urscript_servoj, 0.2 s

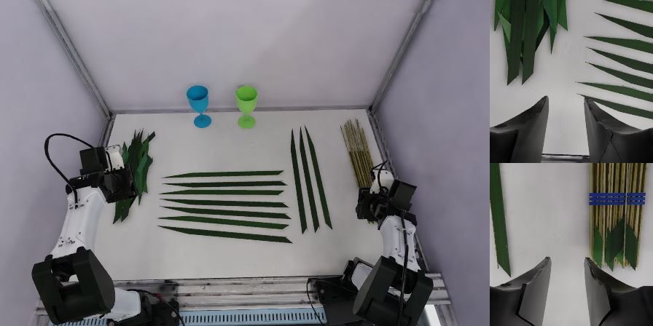R joints -36 59 28 -22 -19 -22, 221 -415 78, 66 -7 -75, -12 -99 -1, 35. L joints 7 86 67 -41 8 0, 344 326 155, 52 -7 -85, 6 -99 12, 36. Camera -132 26 985, 54 -7 -84, -14 -99 -1
servoj([-0.6273, 1.0327, 0.4932, -0.3835, -0.3395, -0.3874]) # right
rq_move(156) # right
servoj([0.1154, 1.5030, 1.1709, -0.7132, 0.1321, -0.0030]) # left
rq_move(154) # left

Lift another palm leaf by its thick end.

servoj([-0.2616, 0.8251, 0.2869, -0.2217, -0.0772, -0.0259]) # right
rq_move(154) # right
servoj([-0.2015, 1.3569, 1.2149, -1.0561, -0.2638, -0.4619]) # left
